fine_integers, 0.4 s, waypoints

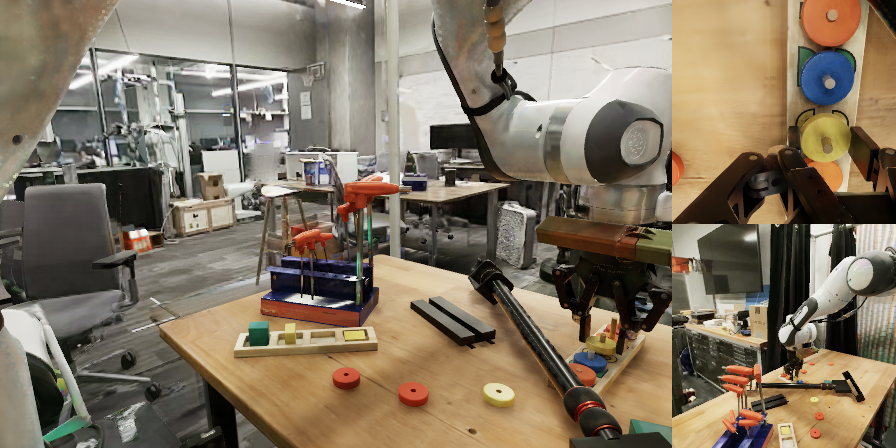R 651 -157 35, 0 0 -100, 2 100 0, 35. Camera 50 -299 315, 64 74 -21, 75 -66 -3
65126,-15651,3519,-253,-31397,11,3546

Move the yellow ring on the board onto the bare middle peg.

65036,-15581,2636,-222,-31410,-59,56
